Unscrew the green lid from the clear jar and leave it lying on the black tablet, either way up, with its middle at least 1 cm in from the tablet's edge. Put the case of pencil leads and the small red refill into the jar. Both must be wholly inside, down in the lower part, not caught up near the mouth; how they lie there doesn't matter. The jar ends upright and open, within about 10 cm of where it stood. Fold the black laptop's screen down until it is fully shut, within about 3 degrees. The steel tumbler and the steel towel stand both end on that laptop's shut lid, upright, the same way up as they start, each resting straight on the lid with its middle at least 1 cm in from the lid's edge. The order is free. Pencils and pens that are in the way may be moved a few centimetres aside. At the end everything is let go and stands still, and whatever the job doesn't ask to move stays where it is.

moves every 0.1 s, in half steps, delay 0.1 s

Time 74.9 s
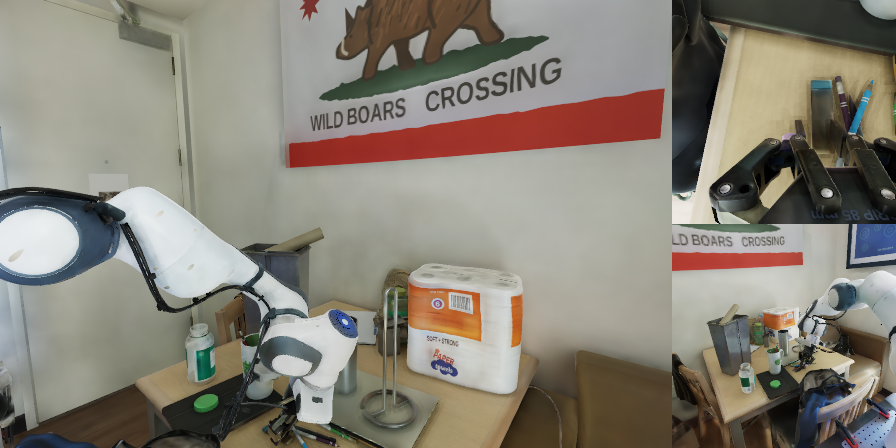C506 R466639421459587528556500583031e409513354

R491512481
R489512476
R489512476
R489512476
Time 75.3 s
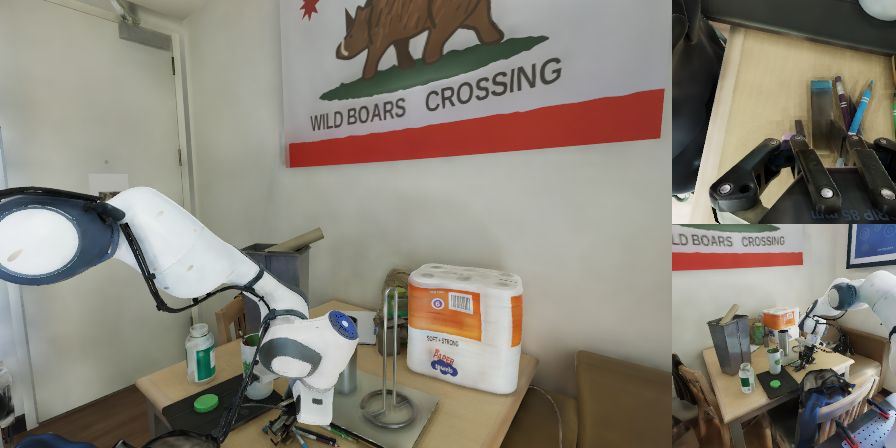C506 R466639421459586529556499583031e409513353

R489502476
R490492478
R490486478
R492480479
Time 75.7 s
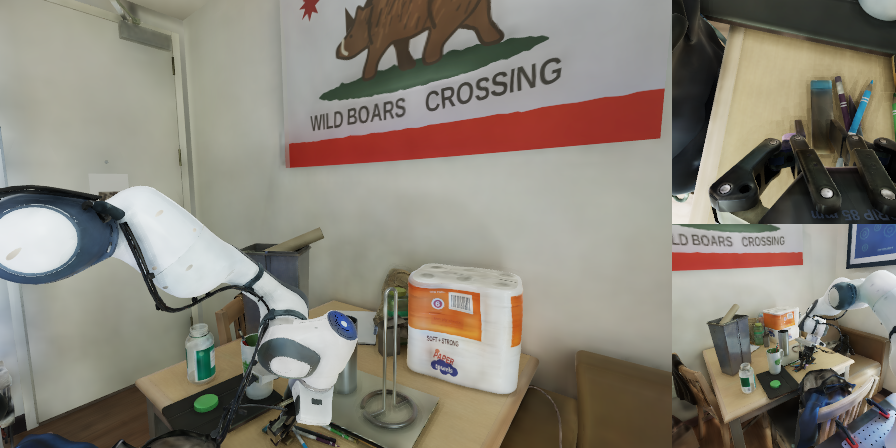C506 R466639421459586529556499583031e409512353

R494480484498498501500
R498482487498494501500
R502484492498494501500
R506484495498494501500
R506484495
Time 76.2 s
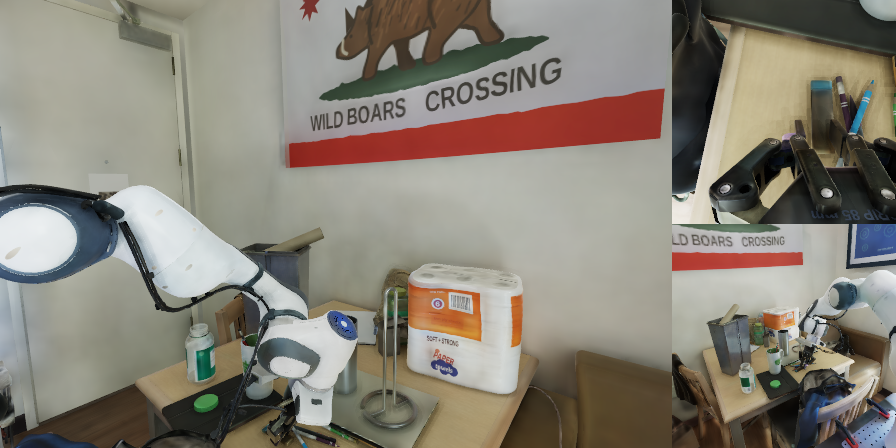C506 R466639421459586529556498583031e409512353

R506484495498496501500
R504486495495496503500
R502486492495496503500
R502488492495496503500
R500488492495496503500
R500488492495496503500
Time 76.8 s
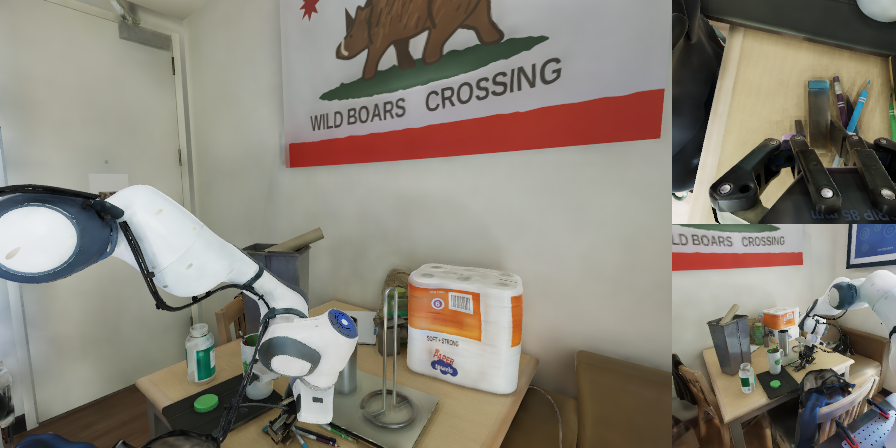C506 R467638421459587529555498583031e409512353

R502492492
R502494494
R501498496
hold
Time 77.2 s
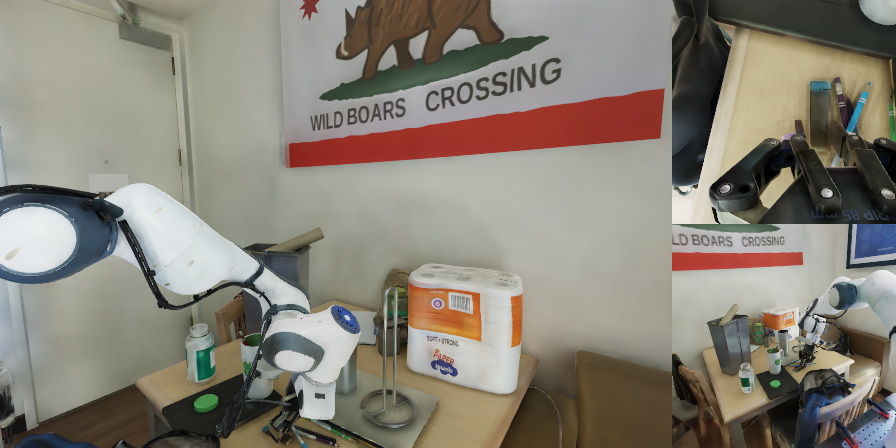C506 R467637421458587527554500584031e409512353

hold
hold
R500508500500502500500
R502512501500506500500
R502514501
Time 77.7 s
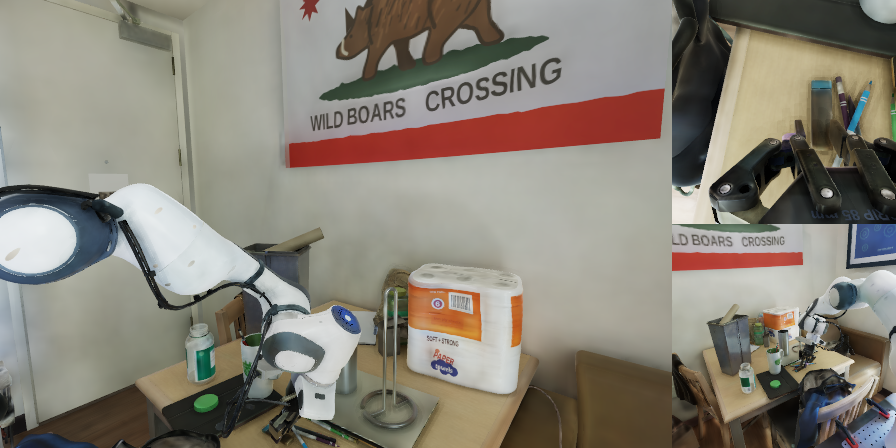C506 R467637420458587527554501584031e409513353

R504514501
R505510504
R507506506
R506504508503502497518
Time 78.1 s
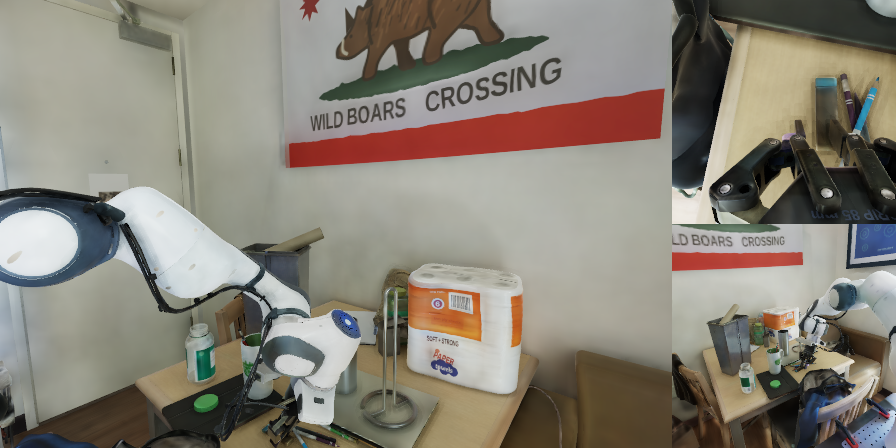C506 R466639420457586526555502583031e410513353

R506502508503502497518
R506502508503502497515
R504502507503502497506
R502502507
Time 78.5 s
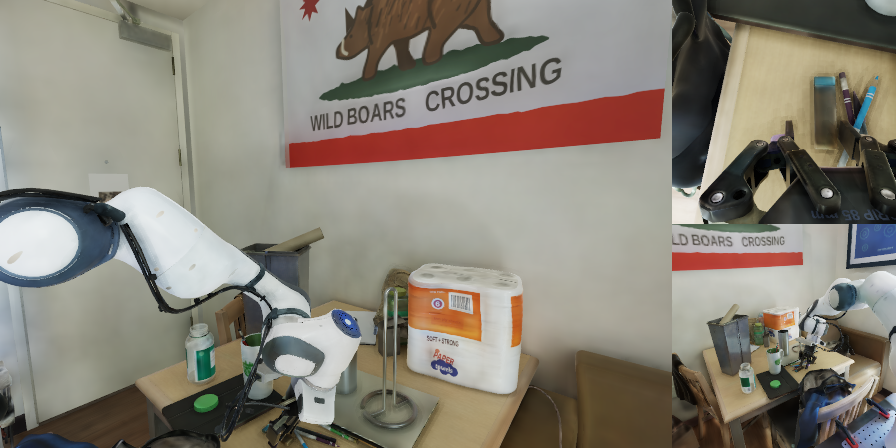C506 R467639420458587526555502583050e410513353

R498502506
R497502503
R495500503
R496500501
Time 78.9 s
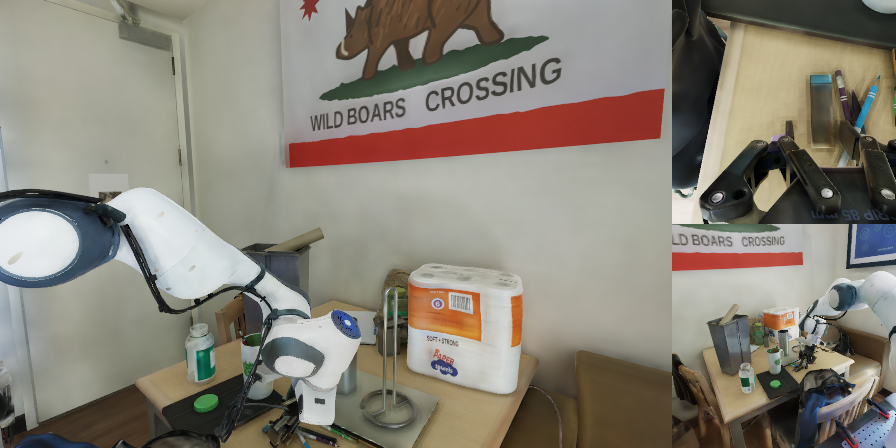C506 R468639420459587528557501582050e410514353

R496500501
R496500501
R501500498
R506500495
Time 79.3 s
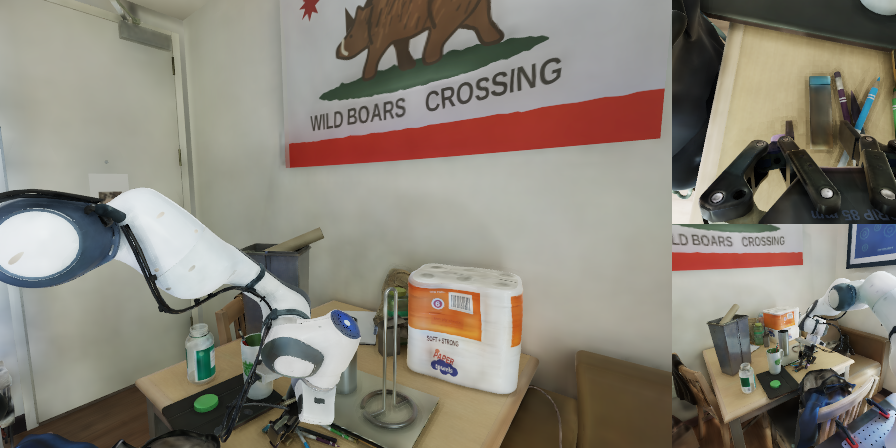C506 R467639421459587528556500583050e410514353

R506502493
R506506493
R506508493
R506510495
R506506495
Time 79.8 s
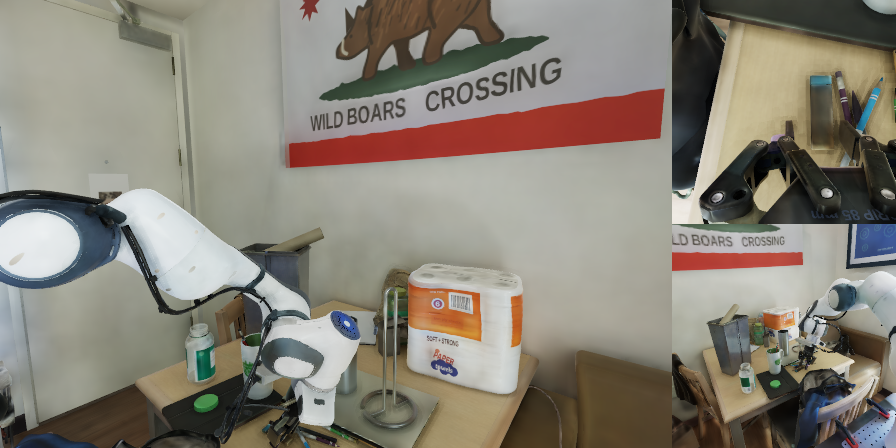C506 R467640421459587528556500583050e410514353

R507504496
R507500498
R507500498
R507500498
R507500498
R507500498
R506500500
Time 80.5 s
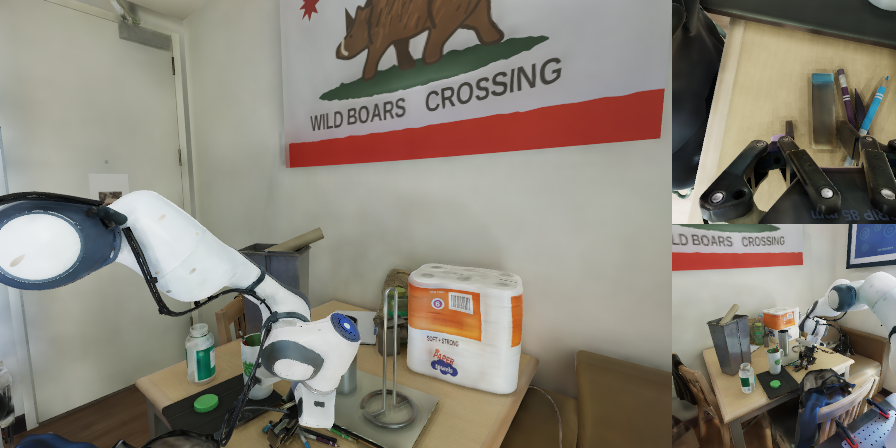C506 R468640420459587528556500583050e410514353

R504500499
hold
hold
hold
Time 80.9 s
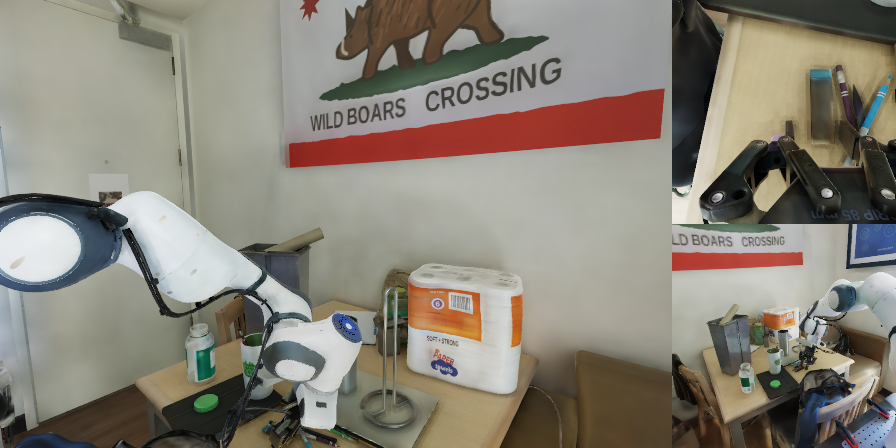C506 R469640420459587528556500583050e410515353

R496498501
R496498501
R496498501
R496498499
R496498499
R496498499
R496498499
hold
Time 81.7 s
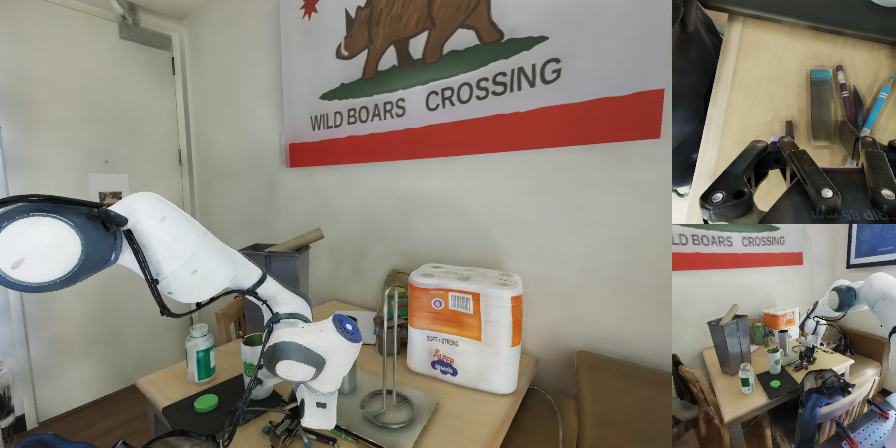C506 R468641420459587528556500583050e410515353

hold
hold
R500498500500500500460
R500498500500500500460
R500498500500500500460
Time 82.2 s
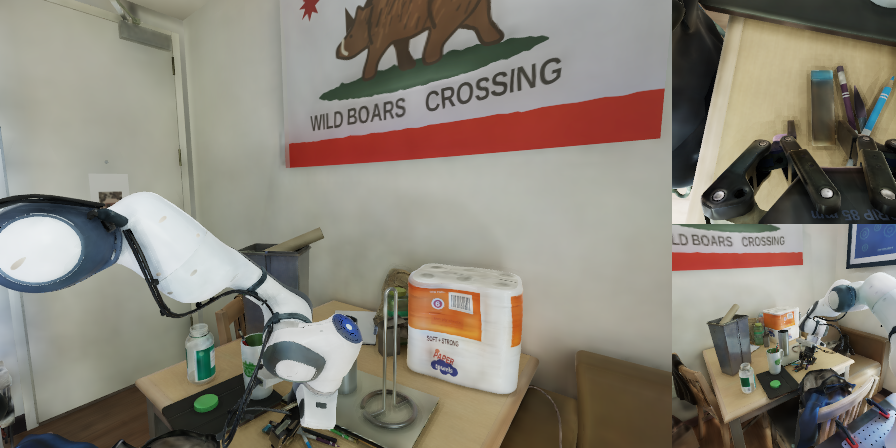C506 R468641420459587528556500583041e410515353

R500498500500500500463
R498500499500500500473
R498500499500500500477
R498500499500500500477
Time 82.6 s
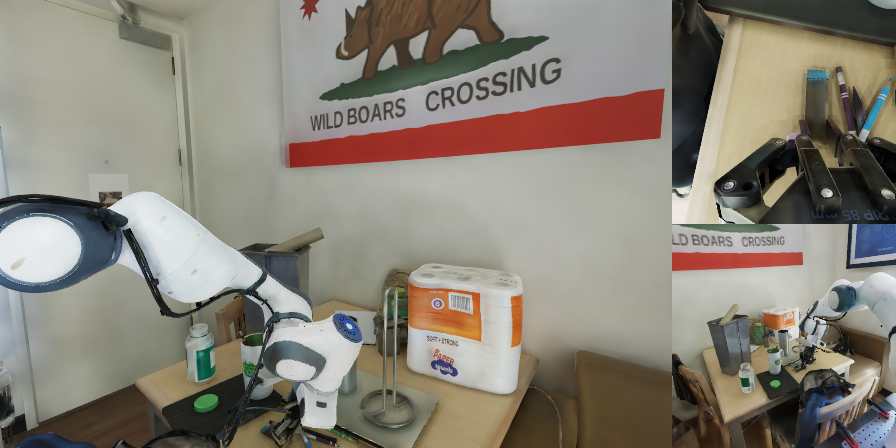C506 R468640420459587528556500583023e410515353

R498500499500500500477
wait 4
R498464499
R498428499
R492382500498496487490
R483346495495494474490
R469328491490492464490
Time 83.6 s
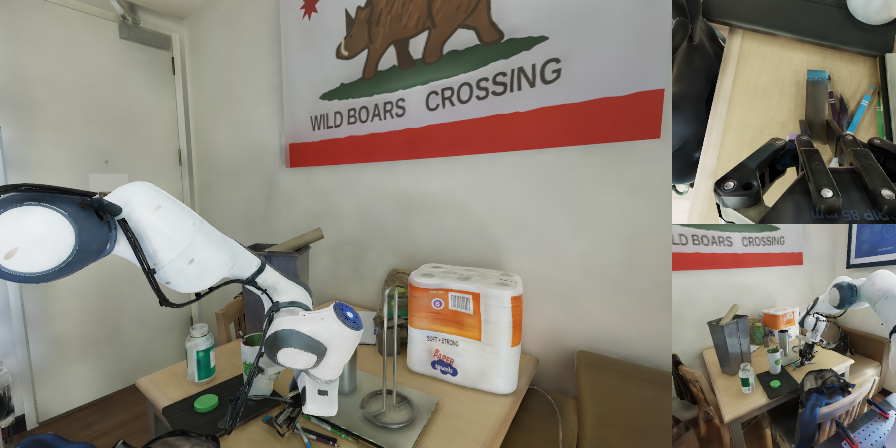C506 R469632422460587529555497584023e408510352

R461324484486490456490
R443334487485492452490
R433344492486492448490
R418368500485492445490
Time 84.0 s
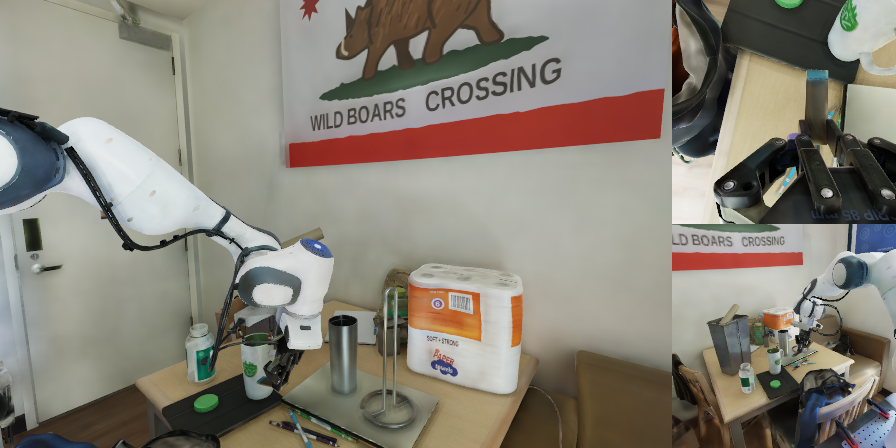C506 R466607425476594524548490587023e394490350

R410386506483490445490
R410412515484492449490
R415430518487494454490
R425442521490494457490
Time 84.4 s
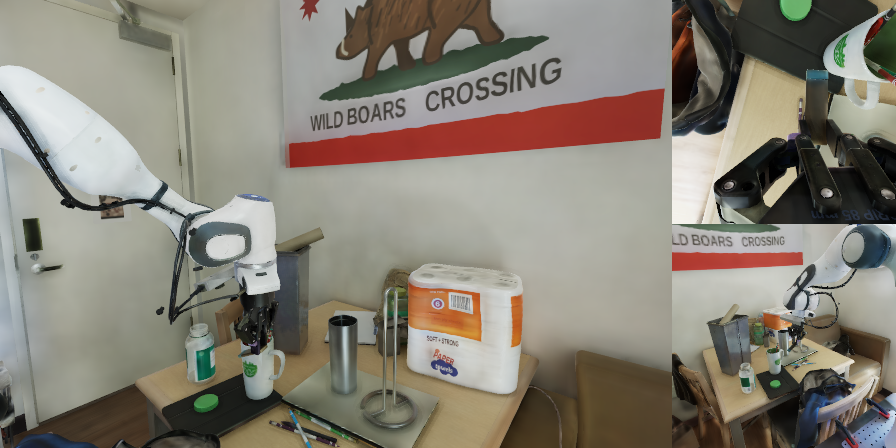C506 R453590430498599515538487591023e377476345

R453462509495498469490
R456466516497496470490
R456464522495496467490
R448460534495494463490
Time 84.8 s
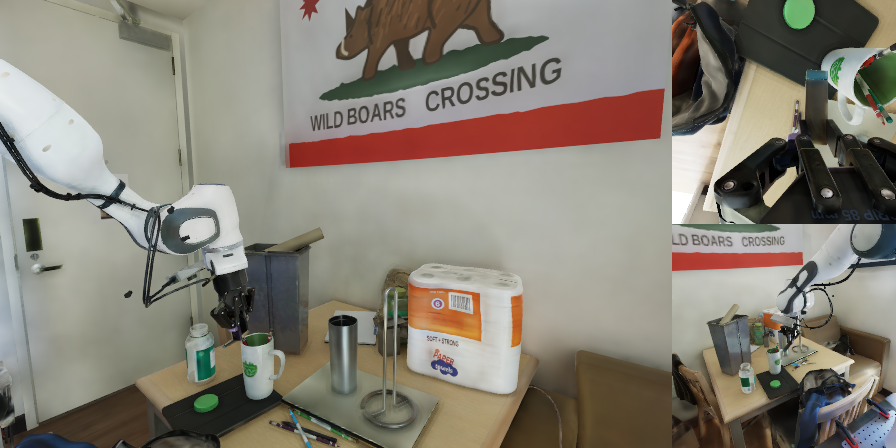C506 R443584433512599510532486594023e369471342

R434458551495492461490
R430460558495492461490
R435464558497492461490
R438472559494492465490
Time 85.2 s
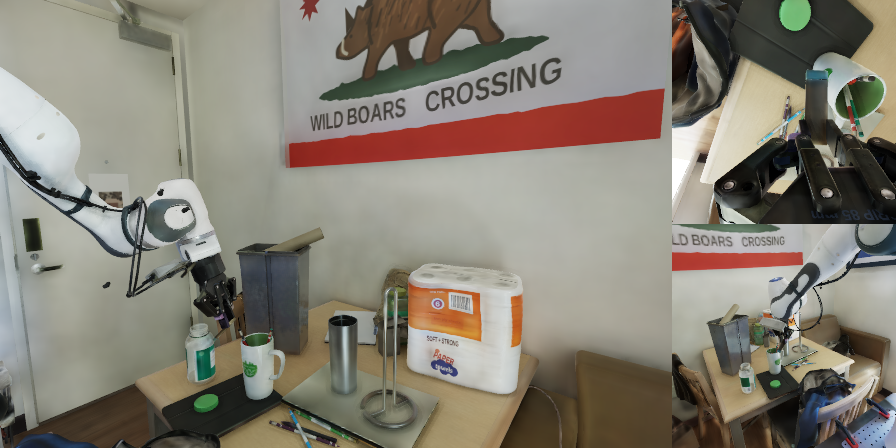C506 R433580441529595506525486596023e364470342

R442478560491494468490
R445480565489496467490
R463482560492498472490
R468490572492498472490
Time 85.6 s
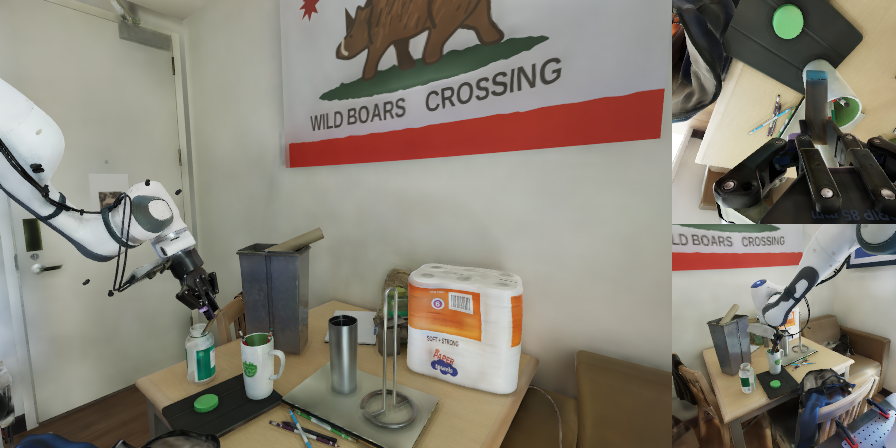C506 R422578448542590503519488598023e359471344

R469498581492496472490
R464502592490496470490
R469504583493496475490
R466506586492496472490
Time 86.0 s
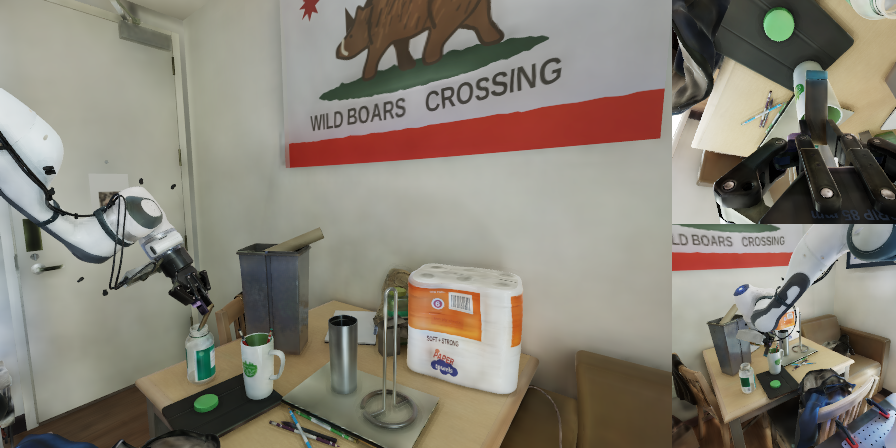C506 R415578456552586500515491599023e356474351

R467506590492496470490
R465506596490496470490
R468504586494496473490
R471504583495496475490
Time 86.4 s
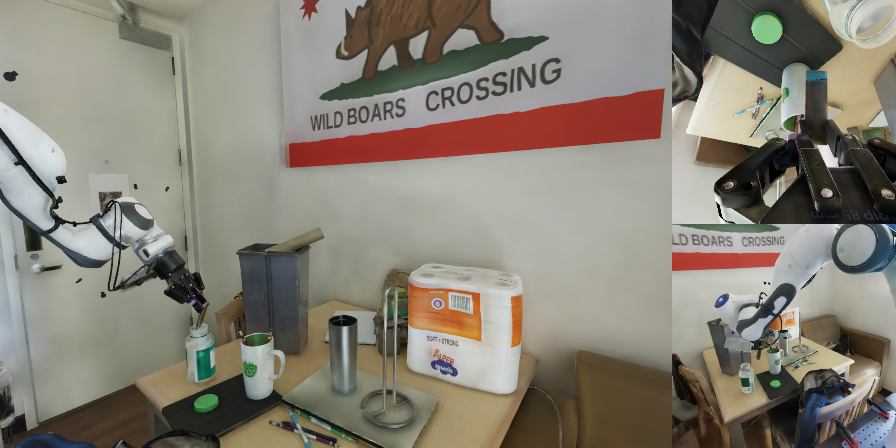C506 R409580465561579497511495599023e353480360

R477502575497496476490
R482500568496498478490
R483498562498498480490
R485498556499498483490
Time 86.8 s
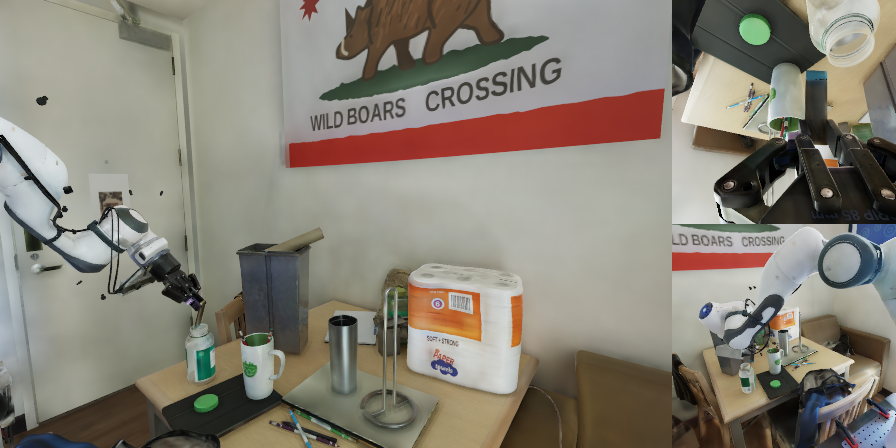C506 R404582473567574495509499600023e349486367

R489496549500498485490
R491494543500498485490
R492494539500498485490
R490494539500498487490
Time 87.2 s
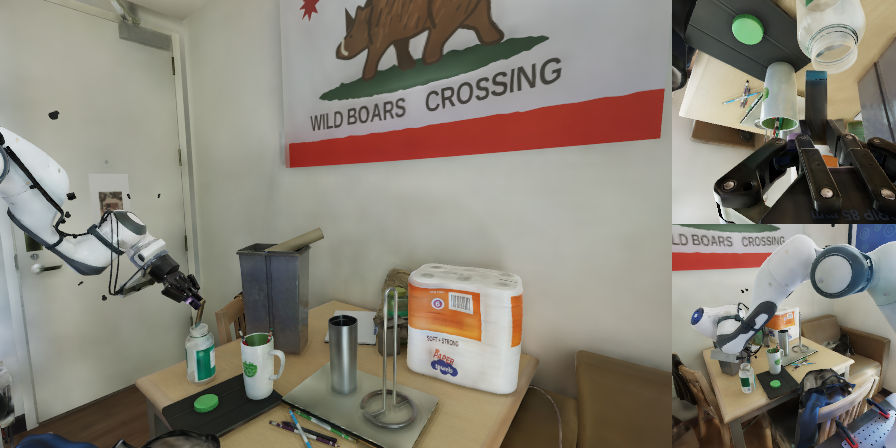C506 R402583477570571494508500600023e348490371

R488494538500498487490
R492494535502498488490
R493494529501498490490
R497492524502498492490
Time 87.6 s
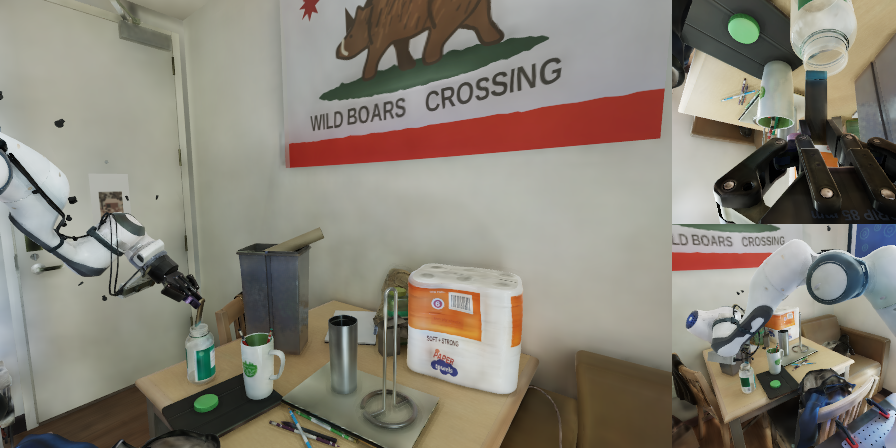C506 R401583480572569493508501600023e346493373

R500492521502498492490
R501490519502498492490
R499490518502498492490
R497494516502498494490
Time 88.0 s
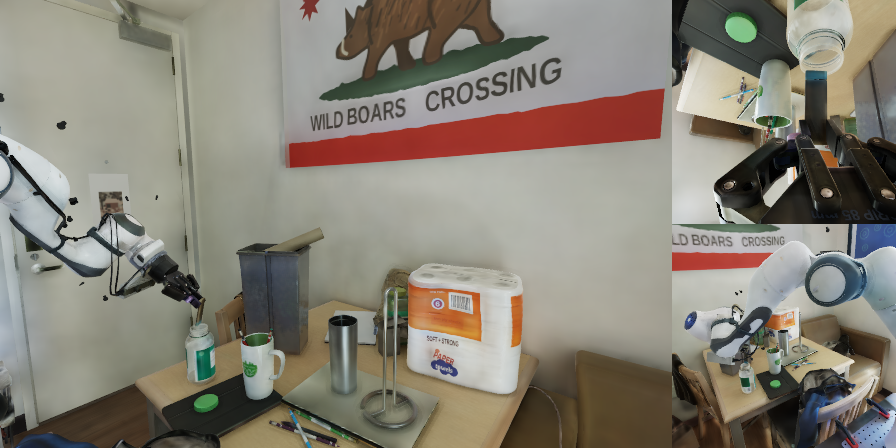C506 R401582481573569494508501600023e346494374

R497498511
R498500506
hold
hold
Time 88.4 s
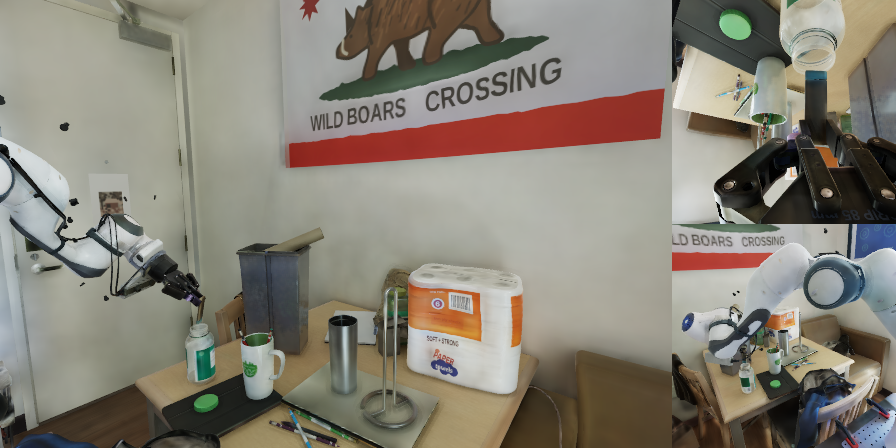C506 R400582483574567495507500600022e346495375

hold
R503498497
hold
hold
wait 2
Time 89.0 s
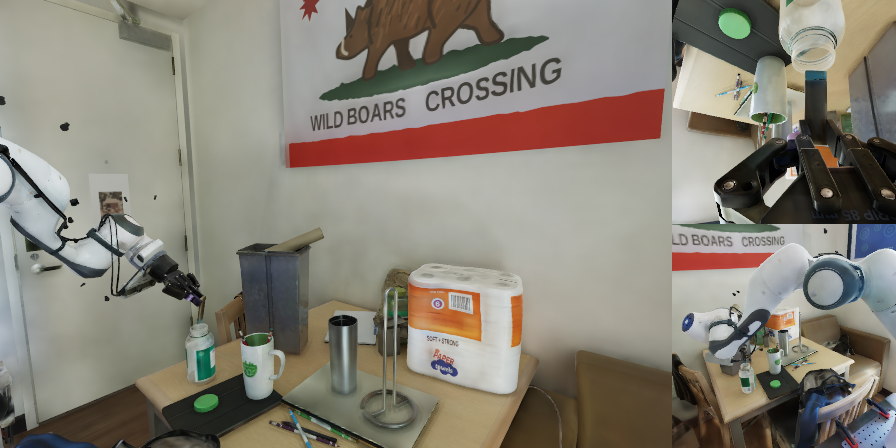C506 R401582483574567495507500600022e346496375

hold
R496514499
R492528500
R488546498
R485558500
R485560502
R488546505
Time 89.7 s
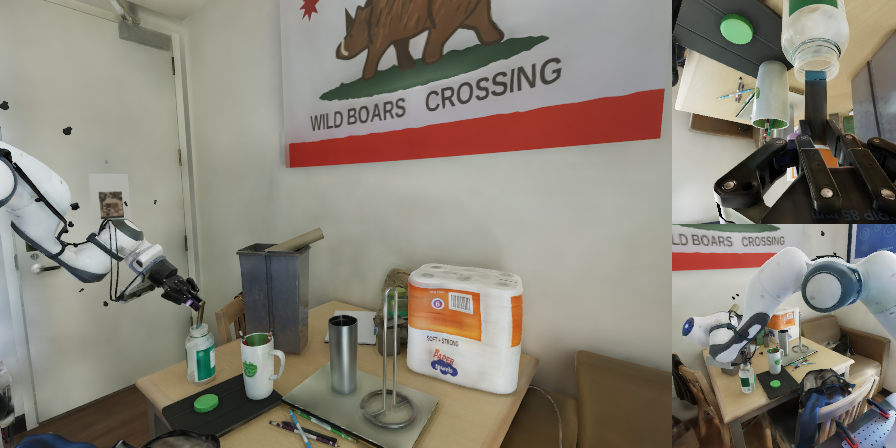C506 R400586482575566493508501600022e345497376

R489538507
R493530510
R493528510
R493530510
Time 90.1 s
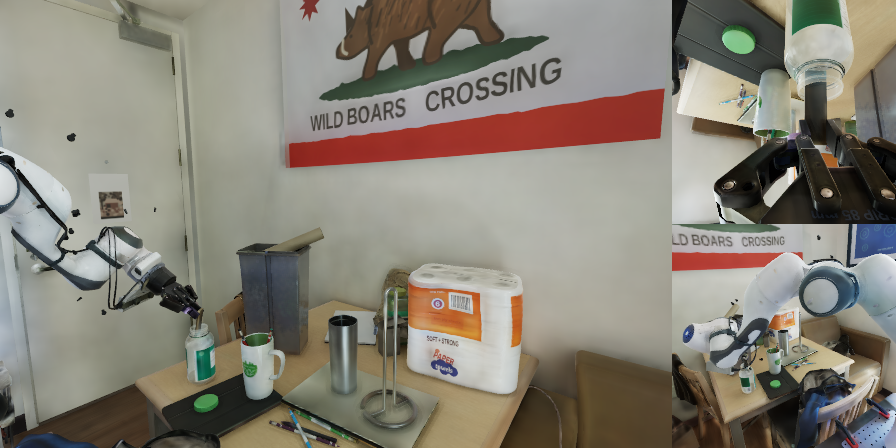C506 R399591481575566493509501600022e345499377

R493526510
R493526510
R493528510
R493526510
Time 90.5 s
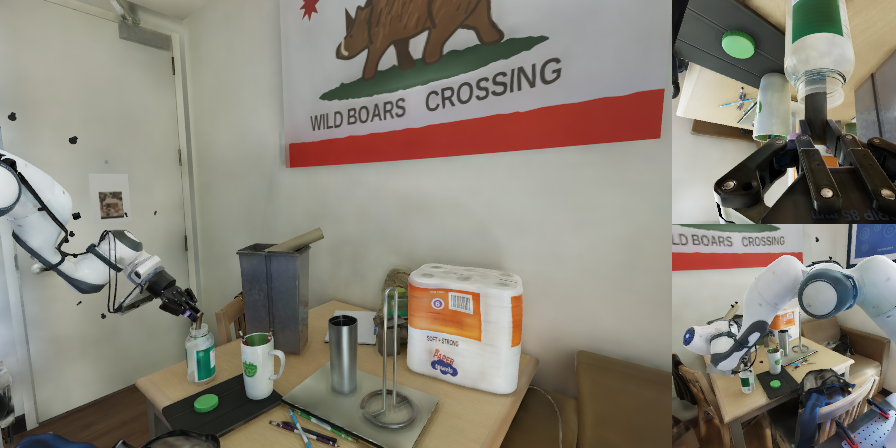C506 R399594481575566493509501600022e344500378

R493522510
R495518511
R495514511
R495512511
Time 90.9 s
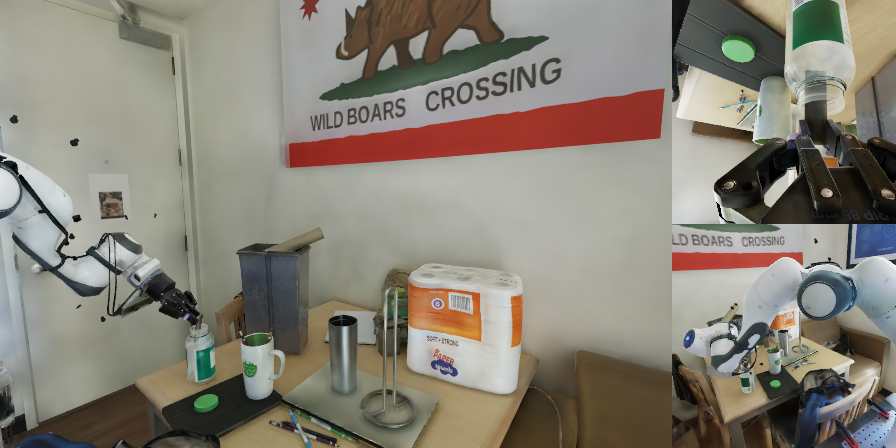C506 R398595481575566493509501600022e344501378

R495510511
R495510511
R497510510
R499508504
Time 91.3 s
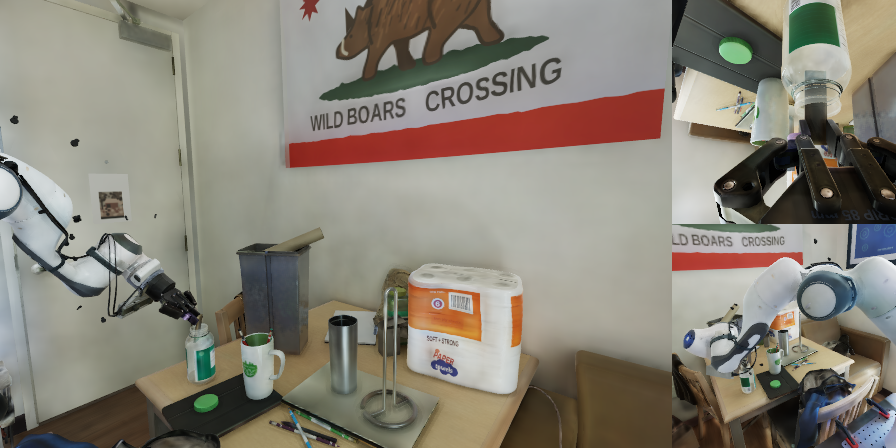C506 R398596482574567494508500600022e344501378

R499504502
hold
hold
hold
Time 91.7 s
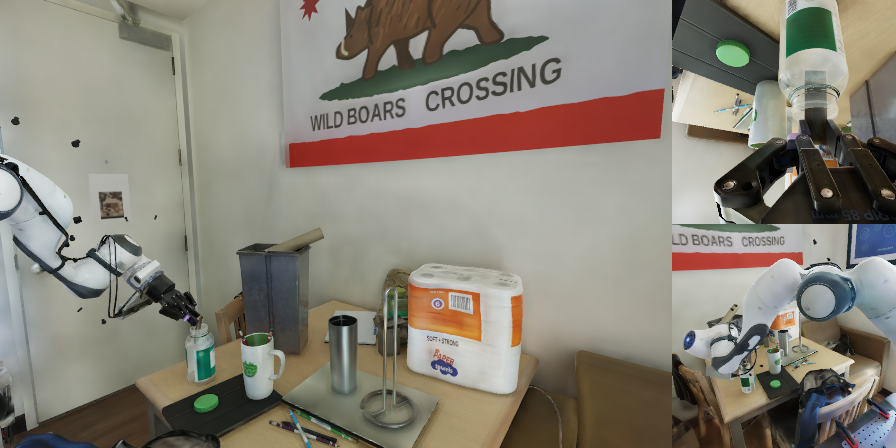C506 R397597483574567495507500600022e344501379

R502498499500500500514
R502498499500500500510
R501498498500500500510
hold
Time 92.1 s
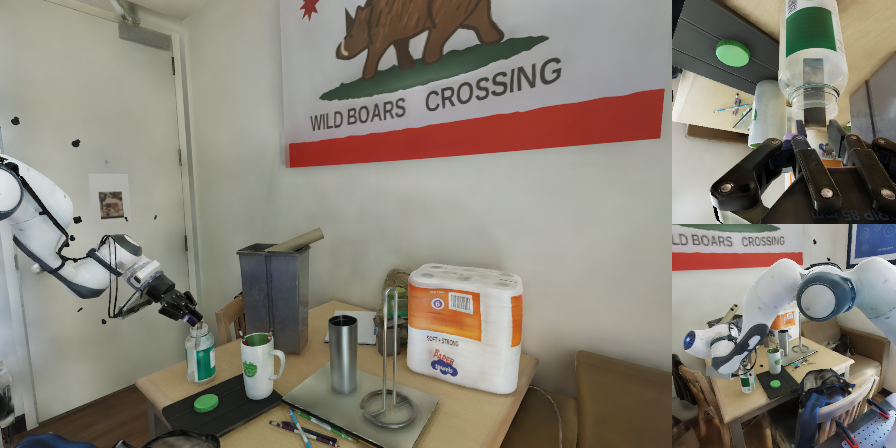C506 R398597483574567495507500600031e344501379

hold
hold
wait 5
R507456490501502502500
R515414479
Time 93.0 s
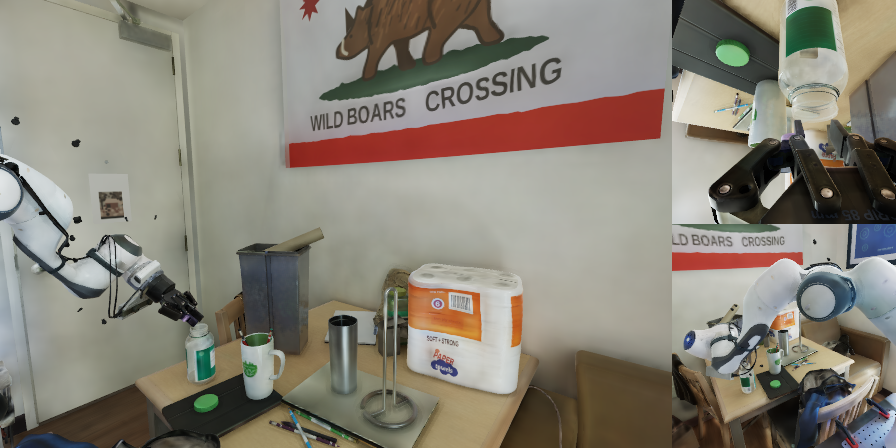C506 R398597483574567495507500600032e344501378

R530412457505504512500
R544426432504504520500
R550452411502504528500
R534480422501502525500
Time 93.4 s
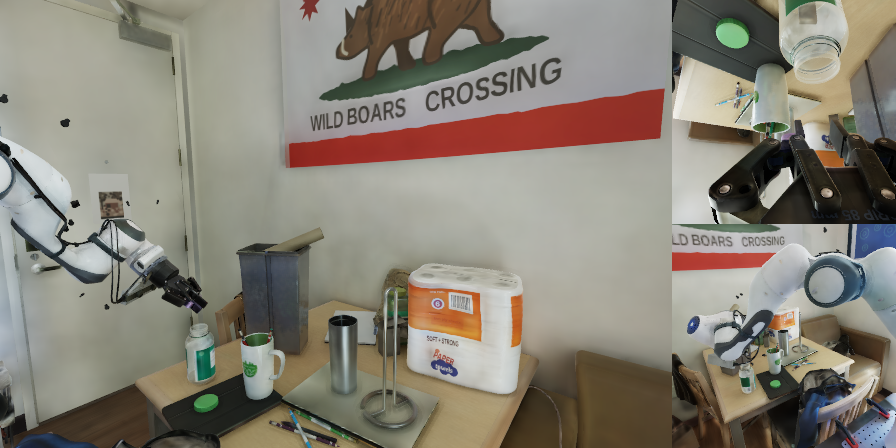C506 R403585480572569496509495599032e347493373

R530492421502502528467
R524496420504502528467
R528496414505502531471
R521494429503502526480
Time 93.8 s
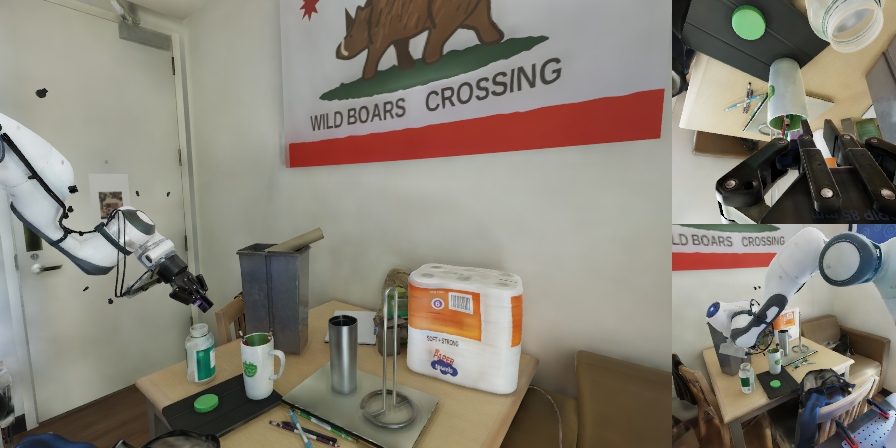C506 R411582470565576497512493599015e352484365

R528490429504502528490
R530490428506502529500
R538492424507502531500
R529494438505502525500
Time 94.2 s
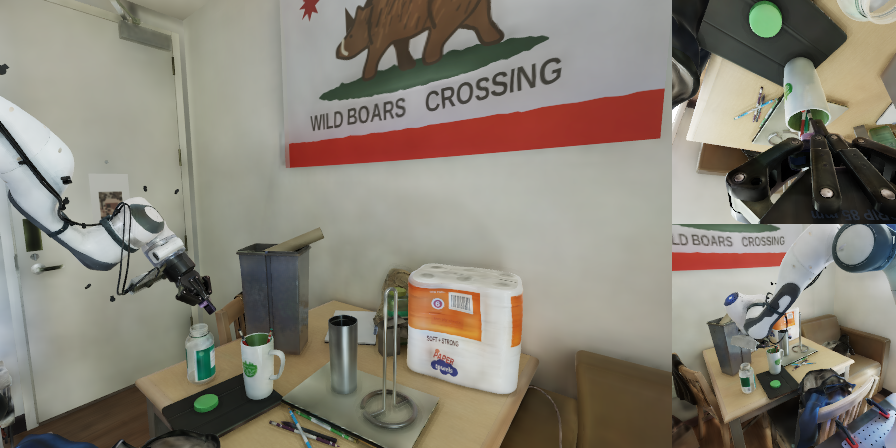C506 R418581460556583498515491598000e356478357

R537496440505502526500
R540498443506502529500
R551502440509502532500
R542500452507502525500
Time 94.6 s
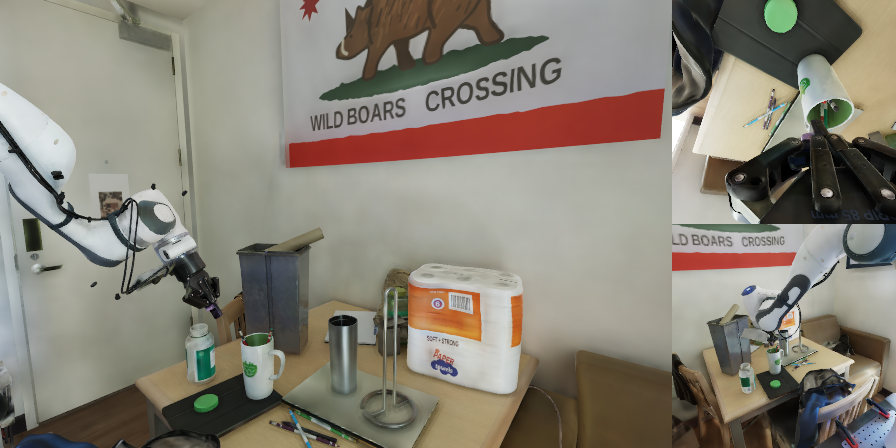C506 R425581451546589500519490598000e360474350

R549502454507502525500
R550506459506502527500
R560510460508504530500
R549508469506502523500
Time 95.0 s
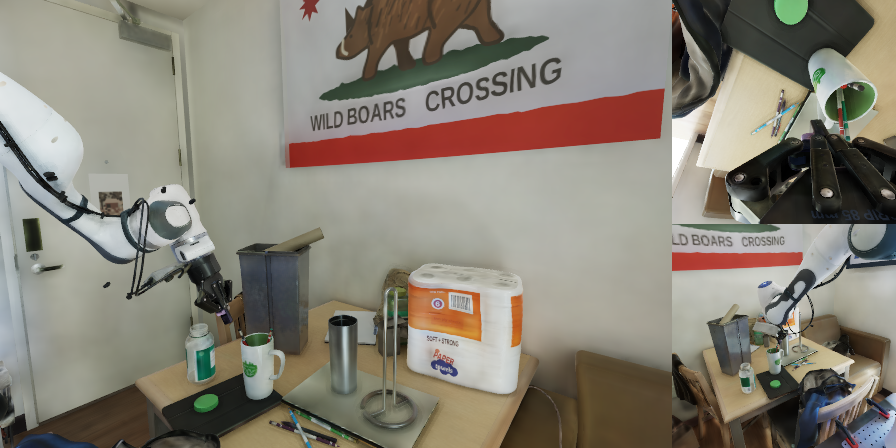C506 R434582444535594502523489597000e364472346

R556514475506502523500
R558520480505502526500
R568526483506504529500
R560522495506502523500
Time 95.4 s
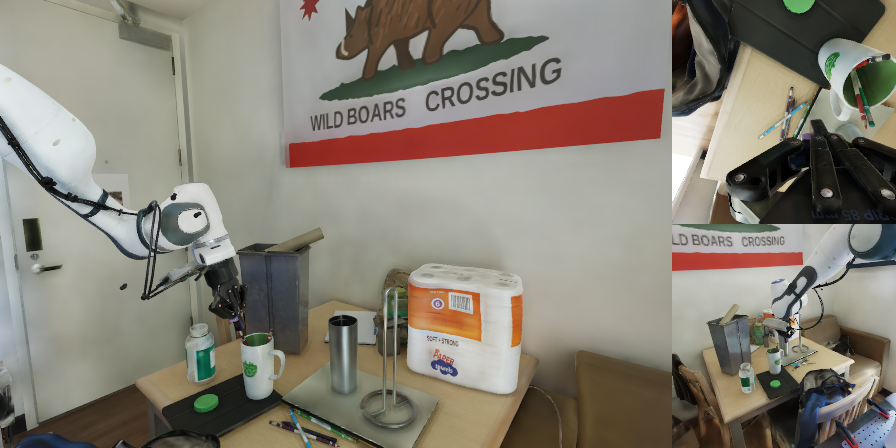C506 R443583437525597504527489596000e368473345

R566526503505502525500
R568530510505502526500
R577536509504504528500
R562530510503502524500
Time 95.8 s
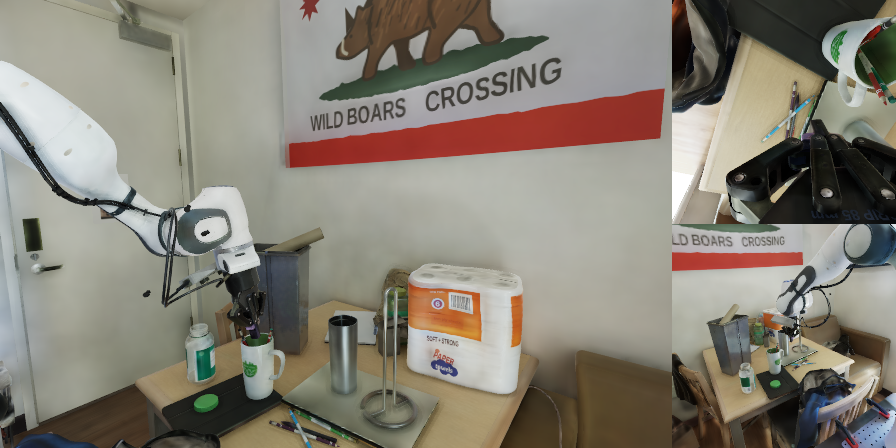C506 R454586433515599506531489594000e374475346

R565532511503502526500
R565534513504502528500
R574538512505502533500
R561532514505500526500
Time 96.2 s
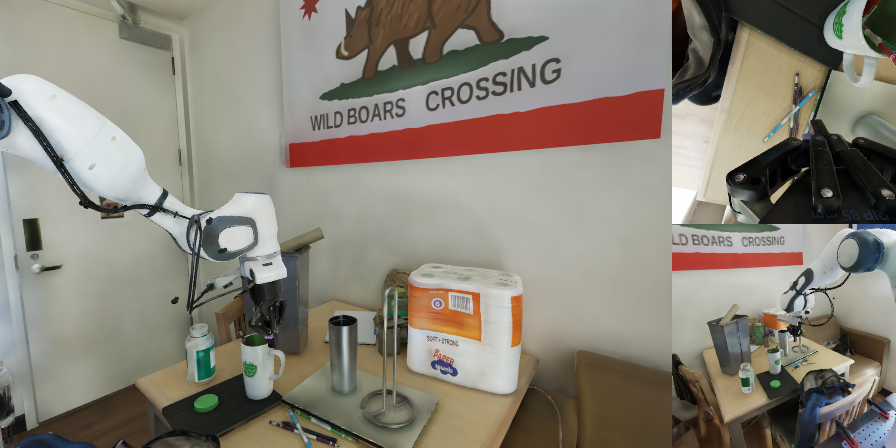C506 R464590430506600508536491593000e381480349

R562540515506500529500
R561548518507502531500
R566556518509502534500
R554546521508500528500
